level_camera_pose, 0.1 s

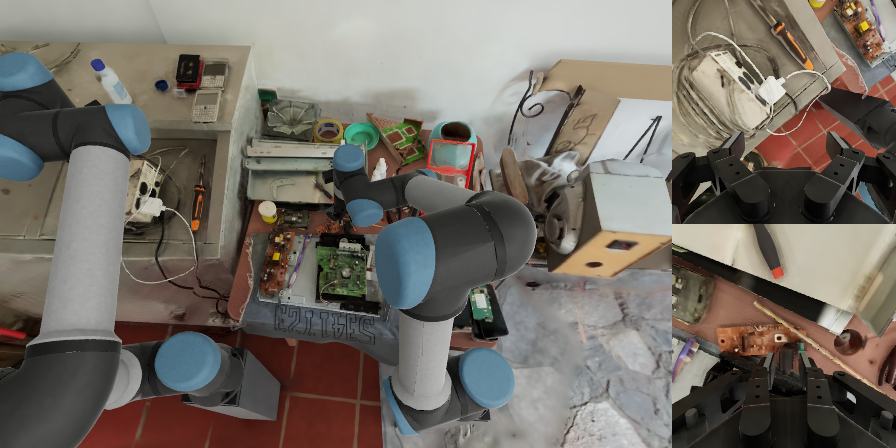R 28 1014 593, 0 100 0, 93 0 36, 26. L -490 689 493, 0 100 -1, 71 -1 -70, 85. Camera 1067, 0 87 49, 100 0 0
R507753398500600500593500536026 L377672373500600499571499430085

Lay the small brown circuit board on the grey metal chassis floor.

R507758397500600500593500537026
